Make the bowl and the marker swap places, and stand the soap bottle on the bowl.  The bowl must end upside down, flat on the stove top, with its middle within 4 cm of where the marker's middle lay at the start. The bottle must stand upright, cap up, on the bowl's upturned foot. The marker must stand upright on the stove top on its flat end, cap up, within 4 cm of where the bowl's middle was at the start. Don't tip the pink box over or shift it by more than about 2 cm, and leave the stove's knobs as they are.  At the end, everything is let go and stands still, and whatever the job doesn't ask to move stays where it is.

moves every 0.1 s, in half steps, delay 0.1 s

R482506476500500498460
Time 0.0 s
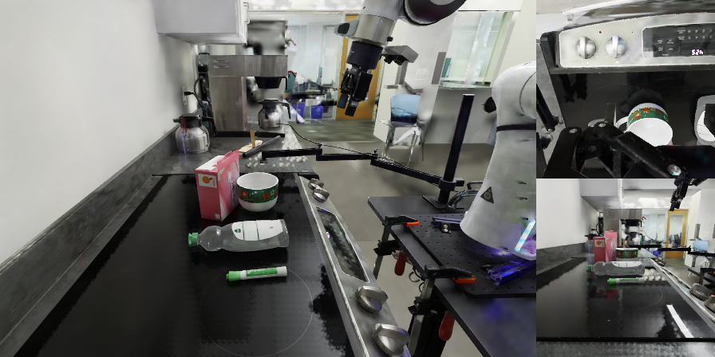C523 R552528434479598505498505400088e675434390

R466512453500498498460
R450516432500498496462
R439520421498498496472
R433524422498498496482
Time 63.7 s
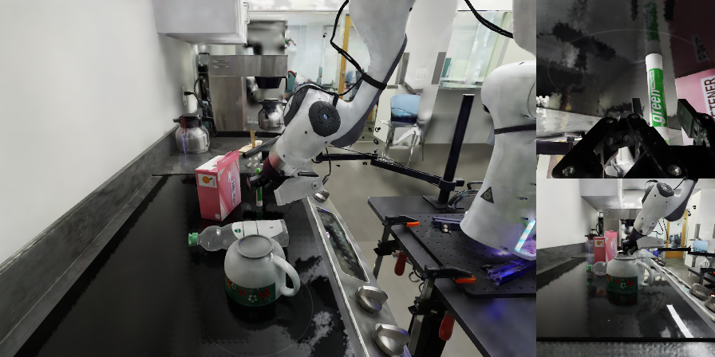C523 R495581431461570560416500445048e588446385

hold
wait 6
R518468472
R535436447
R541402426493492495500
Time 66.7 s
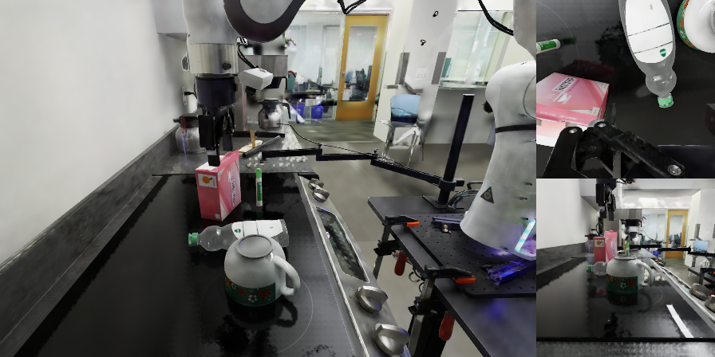C523 R475547387505600502490503401088e587447387

R454586458493462463500
R463574467493470470500
R472566476496476478500
R482554484497482484500
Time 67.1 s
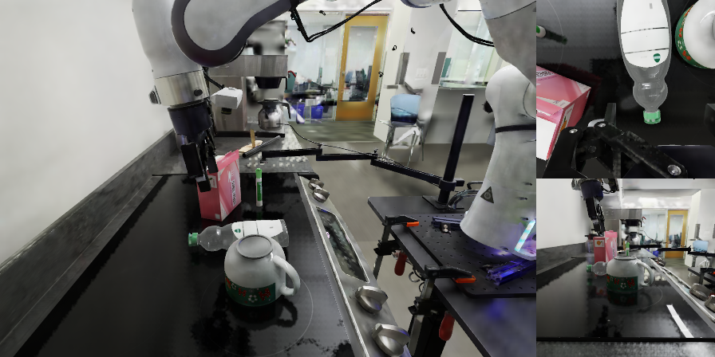C523 R470559383520598502505501400088e574461386

R491542487499486488500
R495534488499488488500
R499526488499488490500
R501522486499490492500
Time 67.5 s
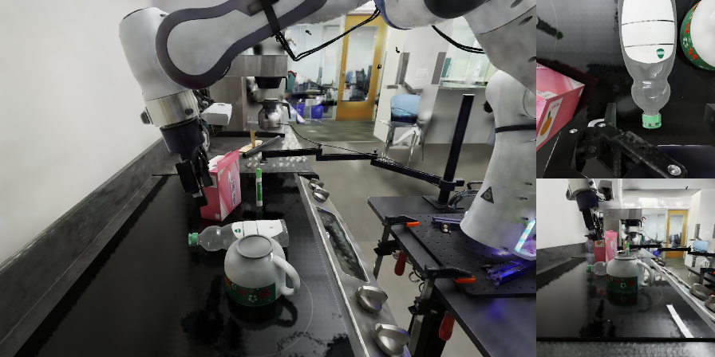C523 R468565382524597502509500400088e569468385

R503520486499490492500
R505518488499490492500
R505518488499490492500
R505518488499490492500
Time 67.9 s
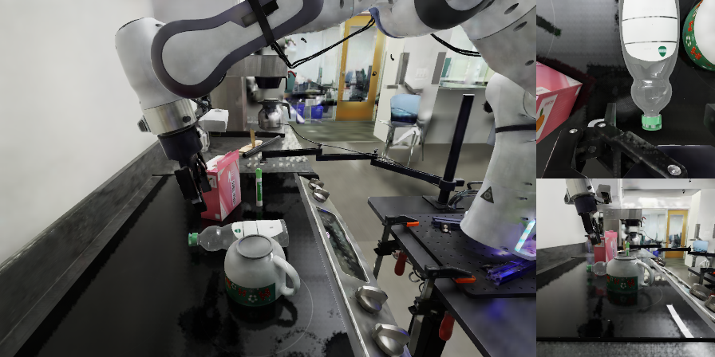C523 R467568382525597502511500401088e567472385

R507514487499492494500
R507508487499494494500
R509502487499494494500
R509500487500494496500
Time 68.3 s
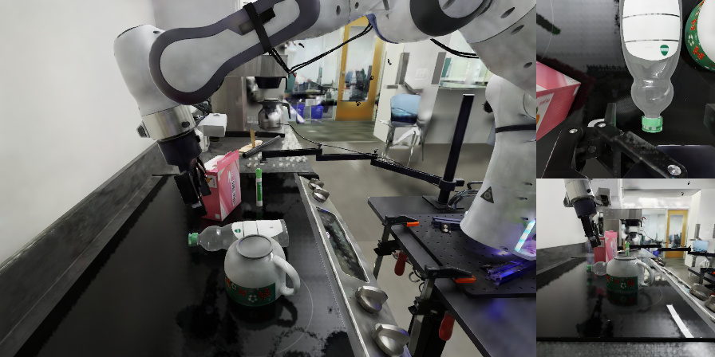C523 R467570382526597503511500401088e566473385

R509500487500494496500
R509500489500494496500
R509500489502494496500
R505500493
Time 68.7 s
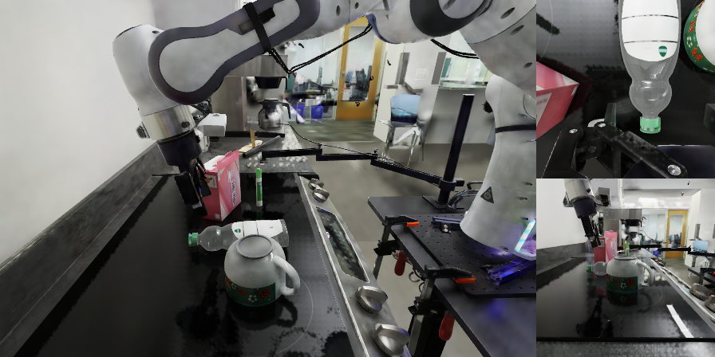C523 R468570381527596503513499401088e566474385

R502500496
hold
R498500504
R499500506
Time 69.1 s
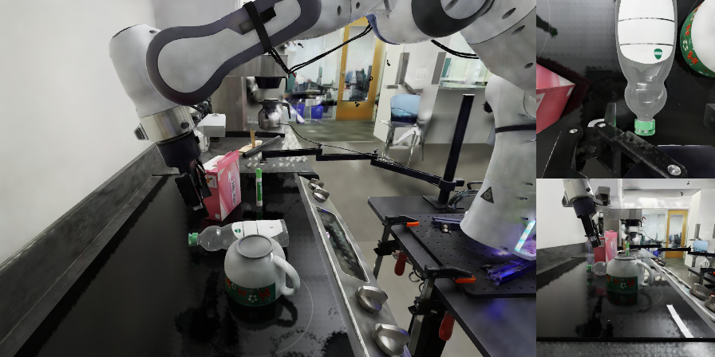C523 R468570380528596503514499401088e566474384

R501500506
hold
hold
hold
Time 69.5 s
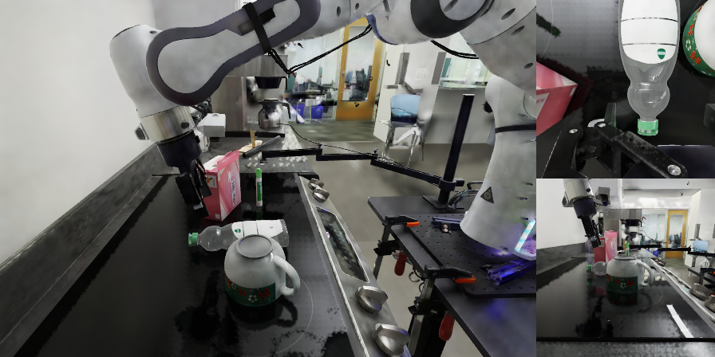C523 R468570381528596504514500401088e566474384

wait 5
R508530499
R516558499
R518562498
R518576498
R518574500
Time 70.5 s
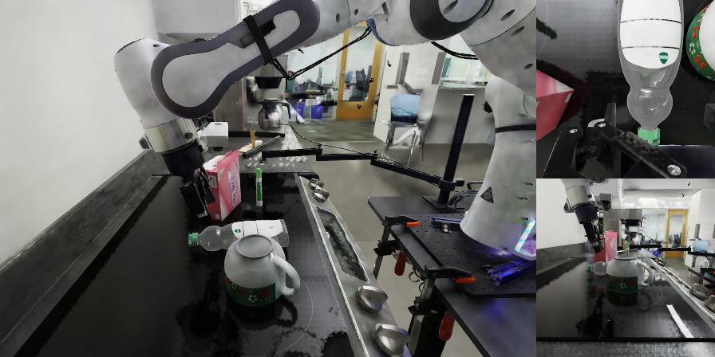C523 R471577381529596504514500401088e565475384

R518568500
R512548499
R510540499
R508534499
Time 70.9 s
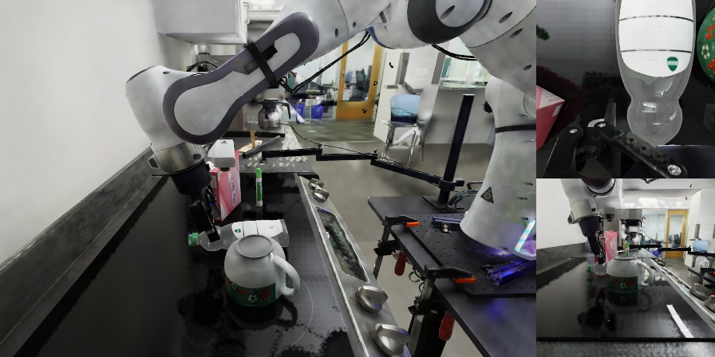C523 R473586381530595504515500401088e565476384

R506532499
R506532499
R506528499
R504526498
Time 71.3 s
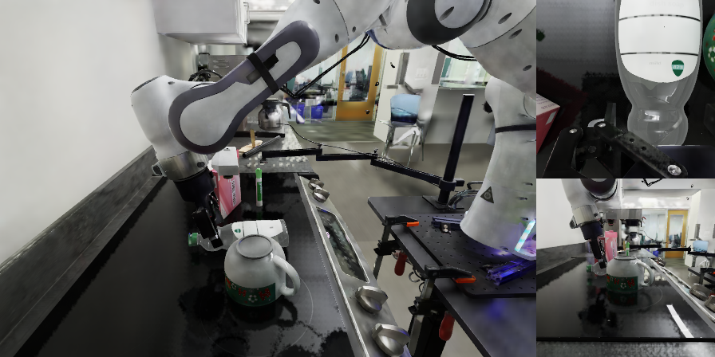C523 R474590381529595504515500401088e565476384

R504524498
R504524498
R502522498
R502518498
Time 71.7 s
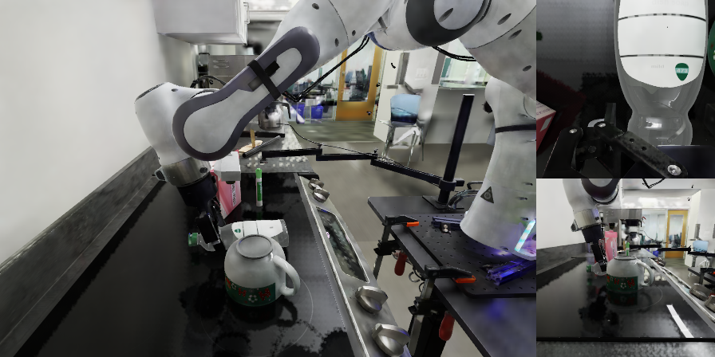C523 R475592381529595504515500401088e565477384

R500512498
R498508498
R498506498
R498506498
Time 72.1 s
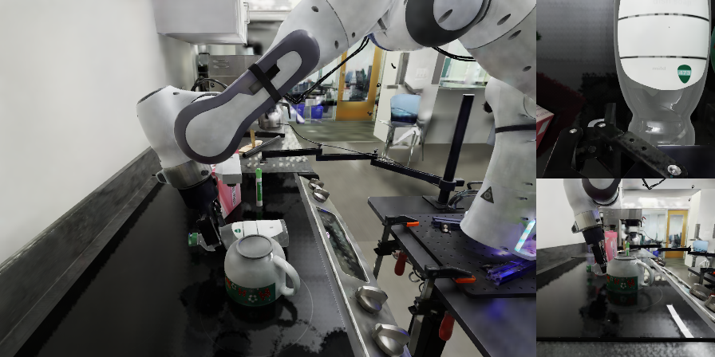C523 R475593381529596504515500401088e565477384

R500504498
hold
hold
R502496498
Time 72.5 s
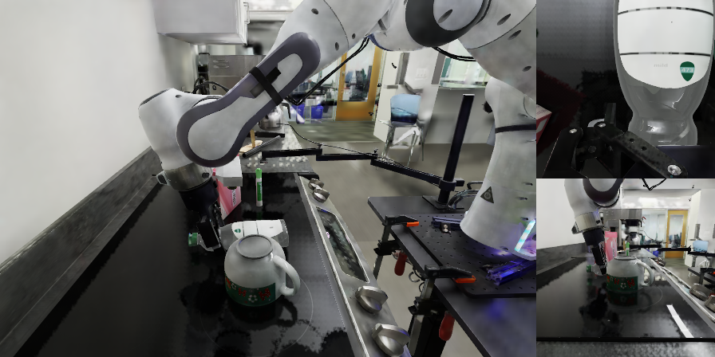C523 R475595381528596504515500401088e565477384

R502494498
R502494498
R502494498
R504496498
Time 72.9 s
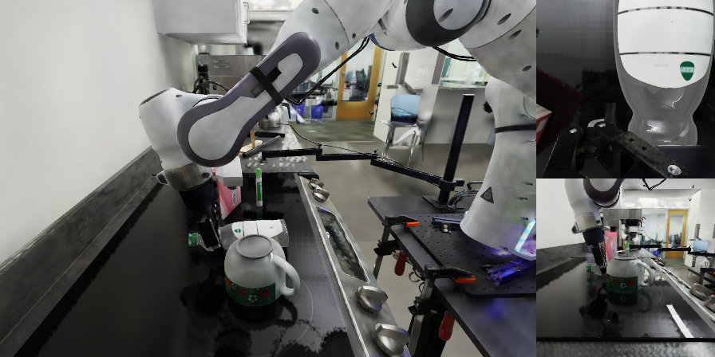C523 R475594381527596504515500401088e565477384

hold
hold
hold
hold
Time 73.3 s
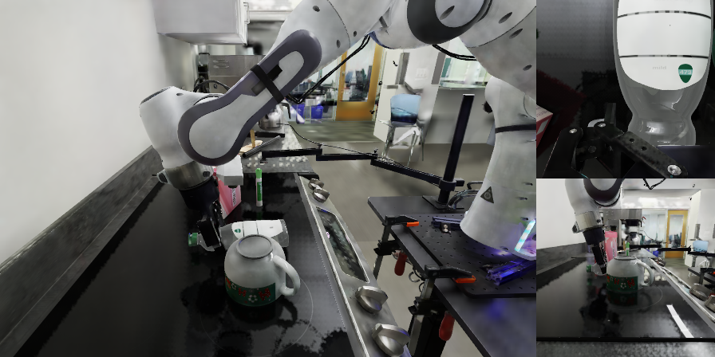C523 R475594381528596504514500401088e565476384

hold
hold
R498500500498500500460
R498500500498500500460
R498500500498500500460
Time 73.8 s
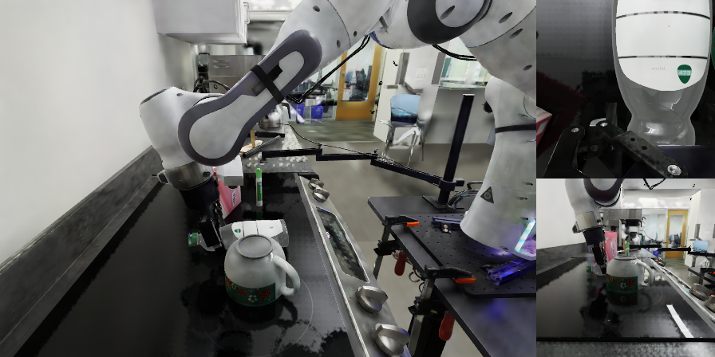C523 R475594381528596504514500401076e565476384

R498500500498500500460
R498500500498500500460
R498502500498500498460
R498502500498500498460
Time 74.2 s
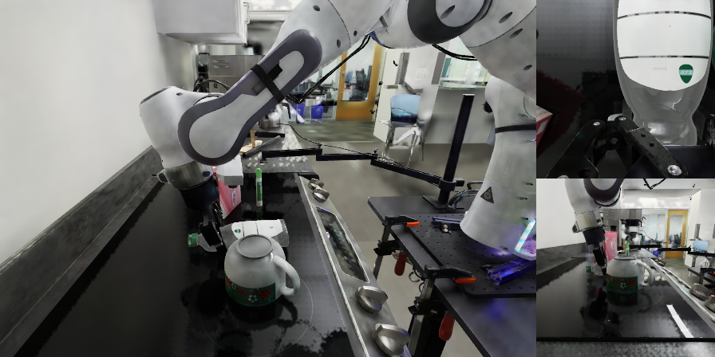C523 R475594381527596504514500401060e565476384

R498502500498500498460
hold
hold
hold
hold
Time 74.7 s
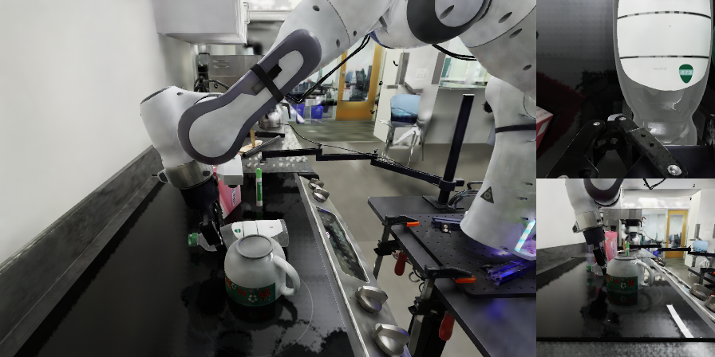C523 R475594381528596503514499401060e565476384

R498458498
R498412500
R500370500
R504342500
R510344495499506512490
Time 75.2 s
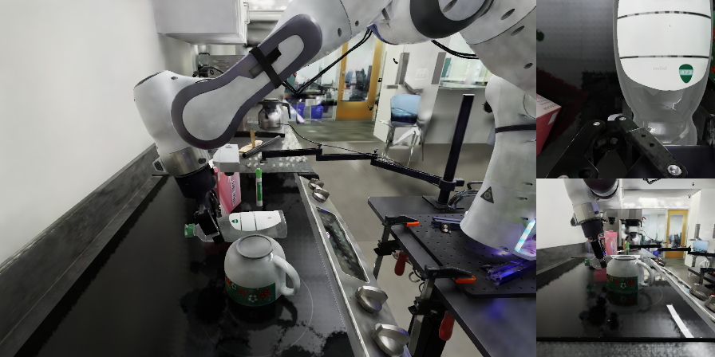C523 R474581381528596503513499401060e568471385

R513362493498512524490
R523390492497520534490
R532414493500526540490
R540430494500528542490
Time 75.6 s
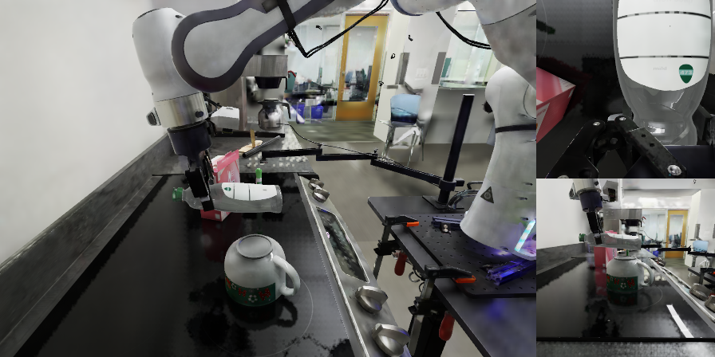C523 R470562379513599500508499400060e576458385

R546436496502530544490
R548440494502530546490
R547440492504530548490
R547442492506530548490
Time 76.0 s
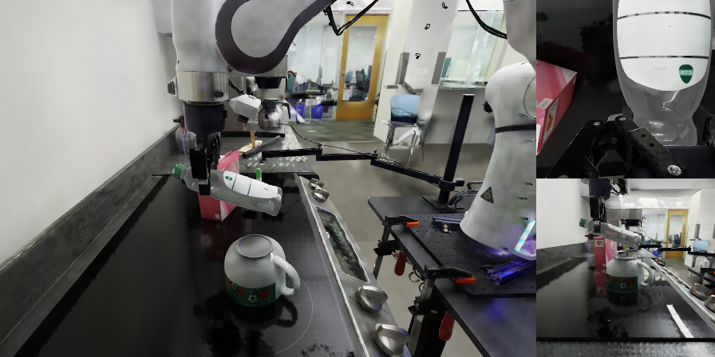C523 R471554377491600499494498400060e588445385

R548442494508530547490
R545444492510528547490
R543446492512528547490
R543446488512528547490
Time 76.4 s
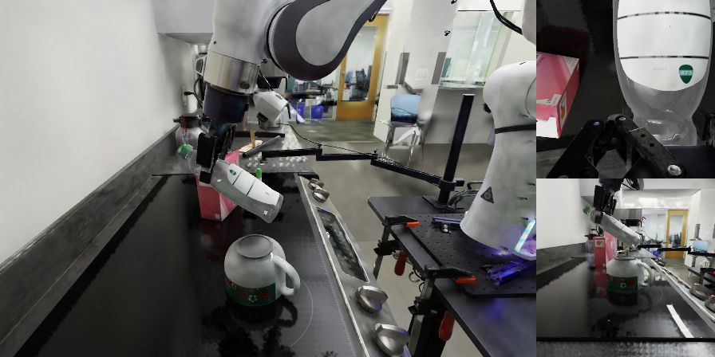C523 R473546376468595507480500402060e600437383

R541446484510526547490
R540448480510526547490
R538448478508524545490
R538448476510524545490
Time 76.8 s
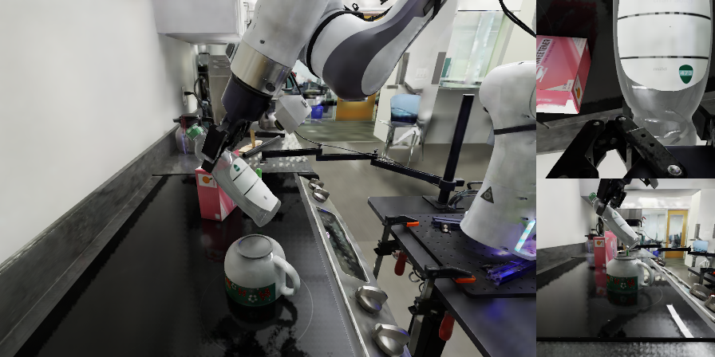C523 R476540374449584521467503406060e608433382

R536448473510524545490
R536448473512526545490
R536448475516526545490
R536446473518526545490
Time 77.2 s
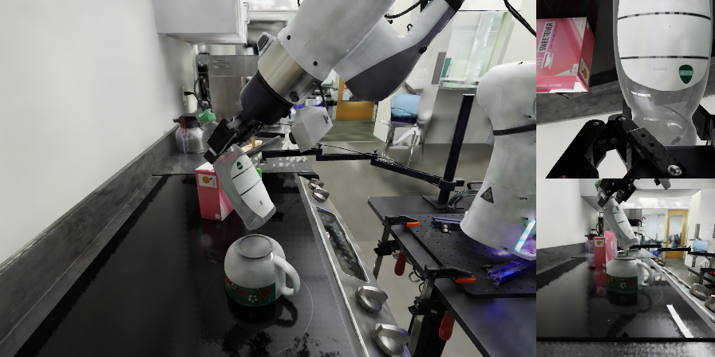C523 R479533371436569534455502411060e614431381

R537446470520526542490
R541448464522524542490
R543452462524524542490
R546464454526522542490
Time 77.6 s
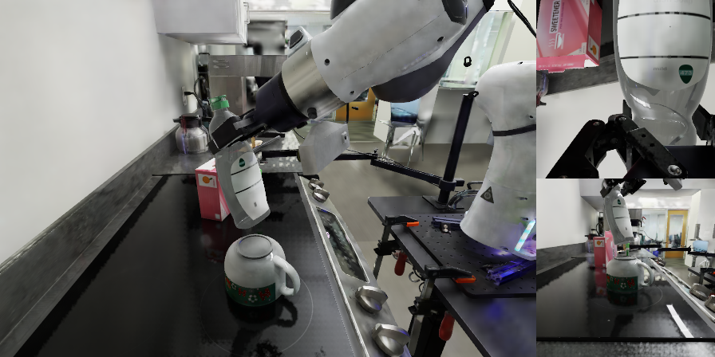C523 R484527365430550551442501418060e616431378

R546476452526522540490
R533490461521514530490
R517512470514508521490
R505522484509504515490
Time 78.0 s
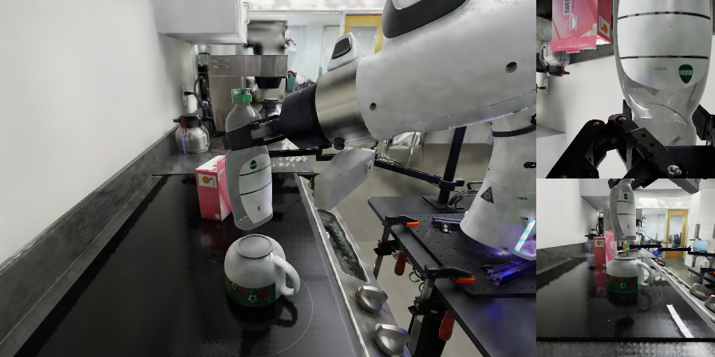C523 R491525359430534562434501425060e615432373

R497524490507502513490
R495520488507500511490
R494516482507500509490
R494512480505498510490
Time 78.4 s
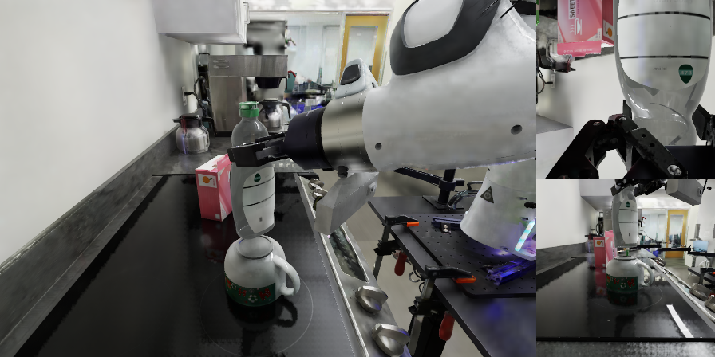C523 R492530359430531565432501427060e613434369

R494510480505498510490
R494510482505498510490
R494510482505498510490
R494506482505498508490
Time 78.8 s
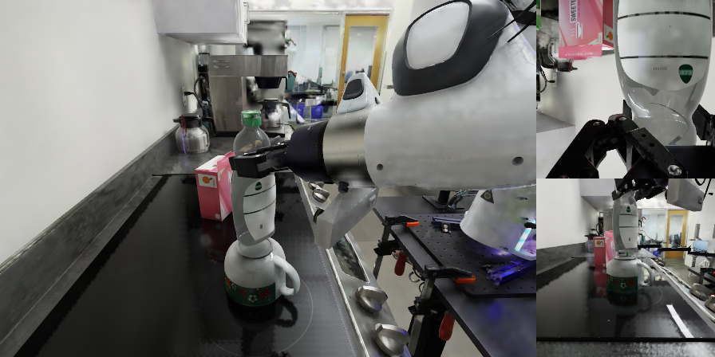C523 R493533358431529566431501427060e611435367

R493500485503498508490
R493494487503496508490
R493492489503496508490
R493492489503496506490
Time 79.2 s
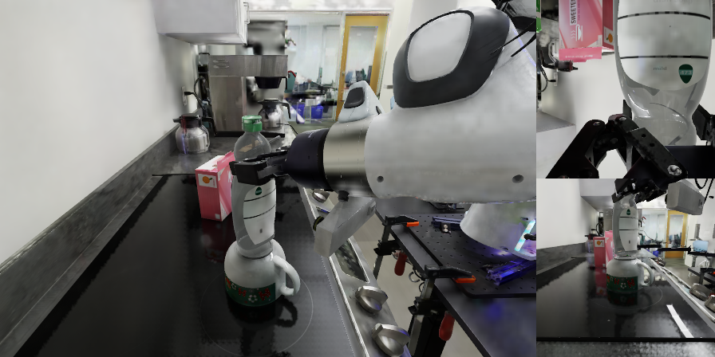C523 R493534357431528566431501428060e610436366

R493492489503496506490
R493494491503498506490
R495496494
R496500498
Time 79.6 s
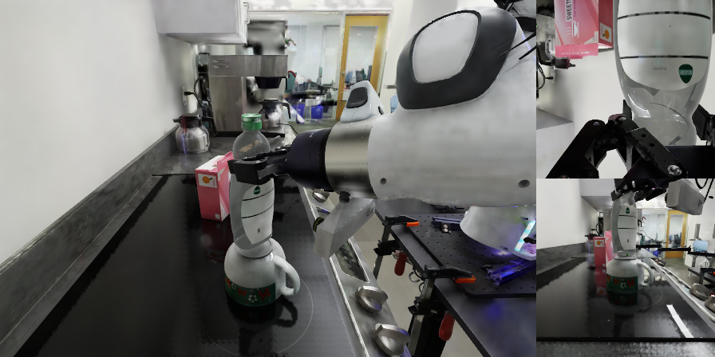C523 R492533356429526566432500427059e610436366

hold
hold
hold
hold
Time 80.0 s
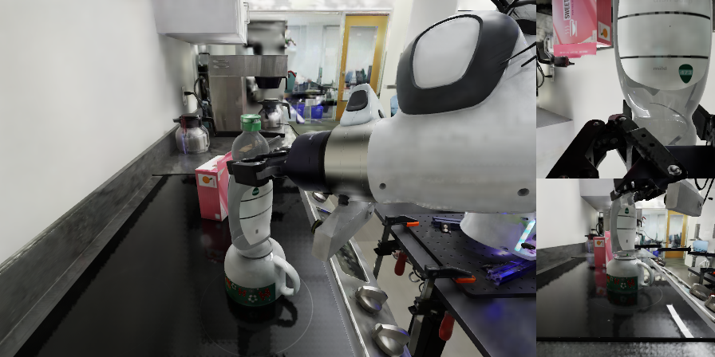C523 R492533356429525566432500427059e609436365

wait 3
R504504500
R504510500
R506514499
R508518501
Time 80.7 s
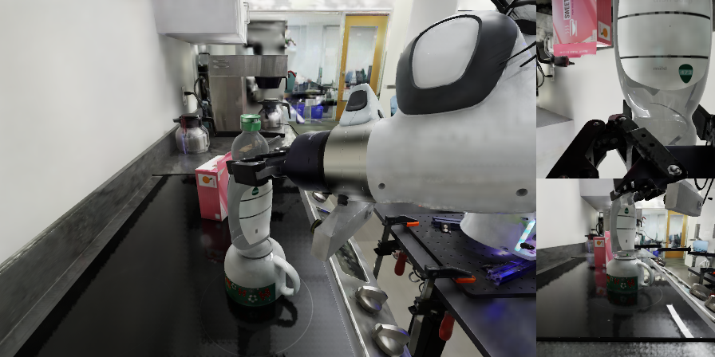C523 R492533356429525566432500427059e609436365

R506520501
R506520501
R504520502
R504520502
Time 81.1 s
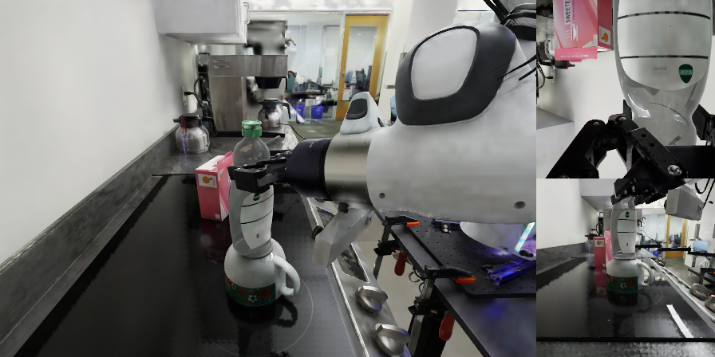C523 R492536356429525566432500427059e608437364

R502514502
R502508502
R500500500
hold
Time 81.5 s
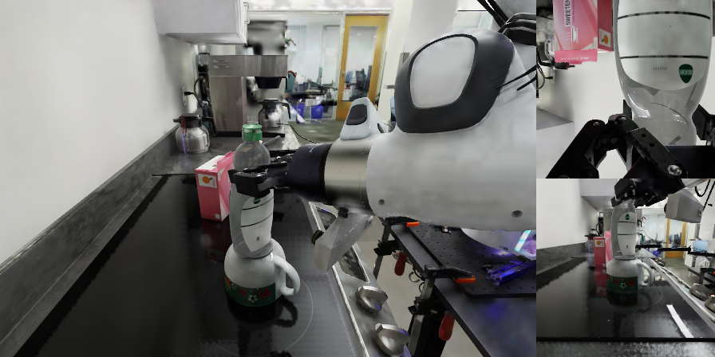C523 R492537356429525566432500427059e608437364

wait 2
R500500500500500500528
R500500500500500500528
R500500500500500500528
R500500500500500500522
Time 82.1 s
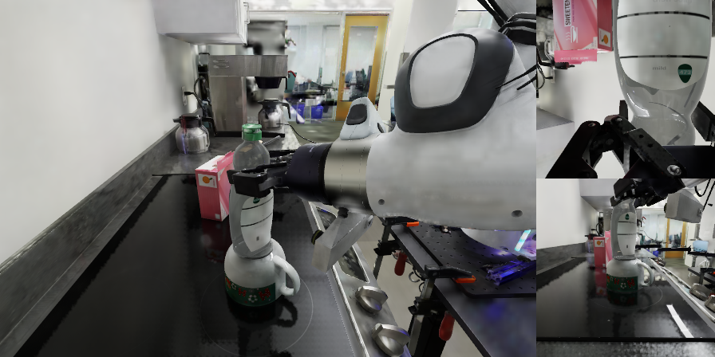C523 R492536356429525566432500427074e608437364

R500502500500500500514
R500502500500500500505
R500502500
R500502500
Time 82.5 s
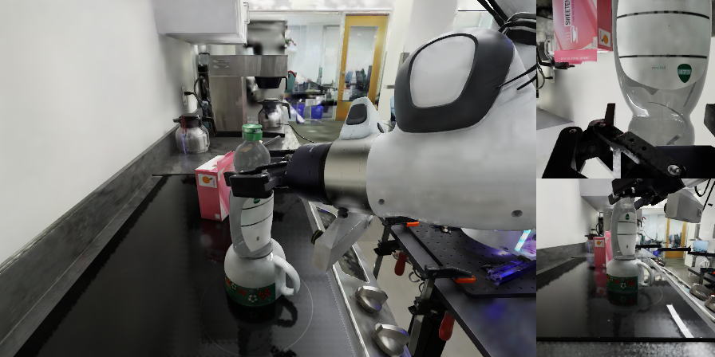C523 R492537356429525566432500427088e608437363

R500502500
R500502500
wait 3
R522492480
R543484460
R547482460
R558474457
R561468462
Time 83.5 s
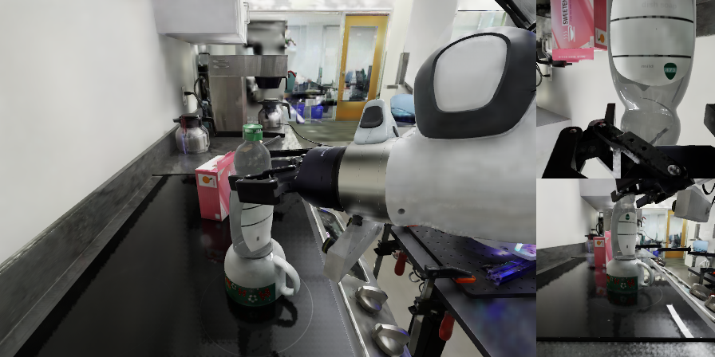C523 R496536349428524565433500426088e609437362

R561466468
R551472483
R553456483
R560440480499504494500
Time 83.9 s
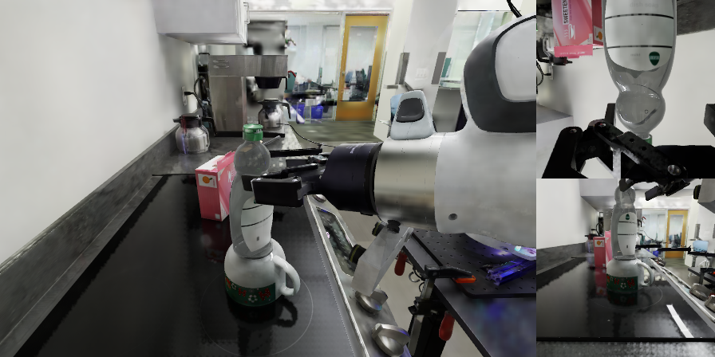C523 R501532343428523565433498426088e612436362

R553446487501502494500
R544460494501502492500
R533478507501502492500
R526492516501502492500
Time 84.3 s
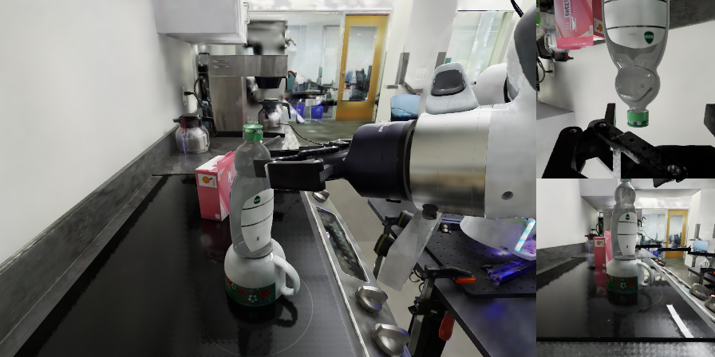C523 R504525340428523565433497426088e615434363

R522496516503502492500
R521496514501502492500
R517494512501502494500
R513492507
